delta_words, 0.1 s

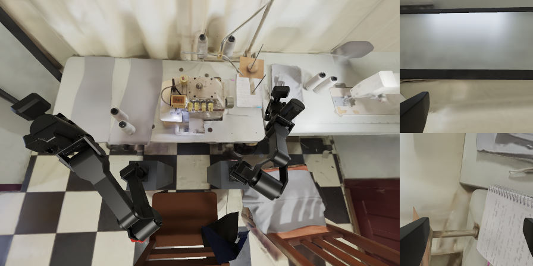R 385 666 369, 18 40 90, 13 90 -42, 63. L -455 461 188, -83 11 54, 1 -98 21, 71. Camera 812, 5 96 26, 100 -5 0

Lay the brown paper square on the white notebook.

R left 14 up 13 away 14 tipaway 10 ccw 1 tipleft 3 L right 0 close 1
